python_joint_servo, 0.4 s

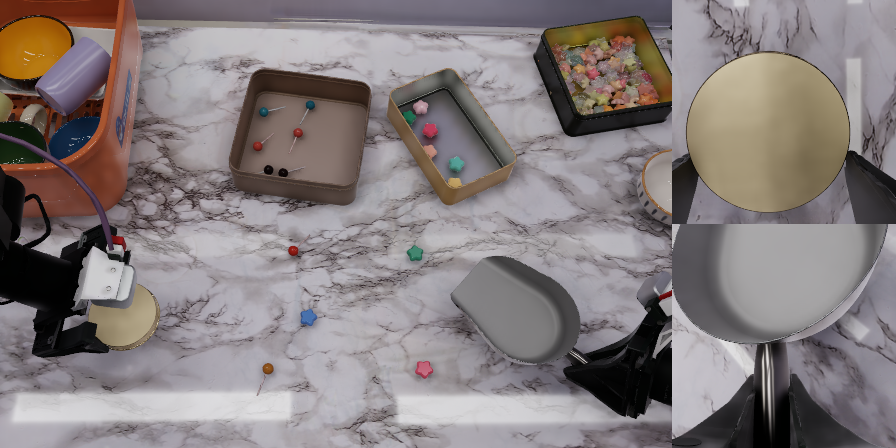R joints -39 84 36 -61 -66 -88, 200 -286 77, 46 79 -40, 72 -60 -35, 15. L joints 12 89 57 -69 41 106, 237 276 83, 0 -66 -75, -100 0 0, 82. Camera -5 -1 849, 44 1 -90, 4 -100 1
right.servo_j([-0.680, 1.458, 0.636, -1.059, -1.144, -1.528])
right.gripper.move(0.015)
left.servo_j([0.208, 1.545, 1.003, -1.207, 0.721, 1.858])
left.gripper.move(0.082)

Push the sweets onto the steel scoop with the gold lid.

right.servo_j([-0.372, 1.179, 0.460, -0.799, -1.172, -1.121])
right.gripper.move(0.000)
left.servo_j([0.085, 1.560, 1.040, -1.219, 0.730, 1.824])
left.gripper.move(0.042)
